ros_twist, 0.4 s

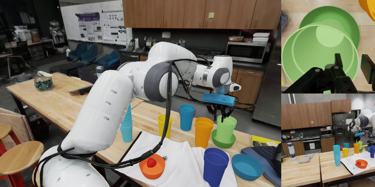R 689 -266 136, -2 -10 -99, 14 99 -10, 32. Camera -131 -300 660, 76 48 -43, 51 -86 -5

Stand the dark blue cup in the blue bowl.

twist: {linear: {x: -0.001, y: 0.000, z: 0.043}, angular: {x: 0.00, y: 0.00, z: 0.00}}
gripper: {position: 0.032}
